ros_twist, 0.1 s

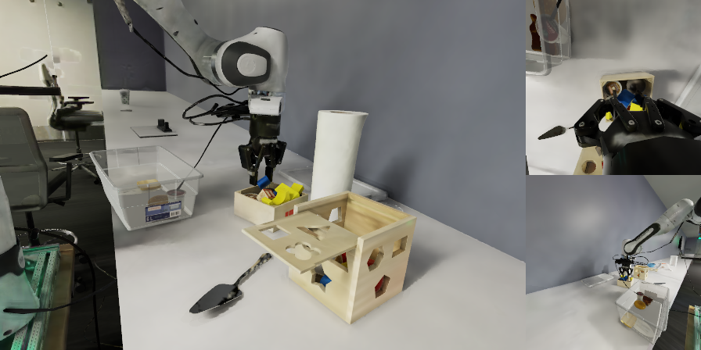R 551 70 91, -2 0 -100, 95 30 -2, 47. Camera 209 -628 359, 42 85 -31, 90 -43 5

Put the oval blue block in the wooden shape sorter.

twist: {linear: {x: -0.019, y: -0.079, z: 0.116}, angular: {x: 0.02, y: -0.01, z: 0.22}}
gripper: {position: 0.008}
